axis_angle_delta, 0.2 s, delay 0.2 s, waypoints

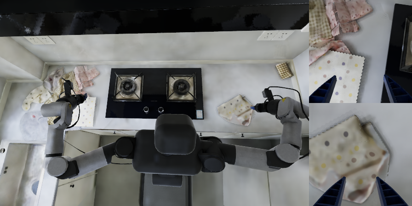R 287 -586 132, 28 10 -96, 8 -99 -8, 44. L 317 562 255, 55 12 -83, 21 -98 -1, 69. Camera 0 4 1196, 28 7 -96, 3 -100 -7

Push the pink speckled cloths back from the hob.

done
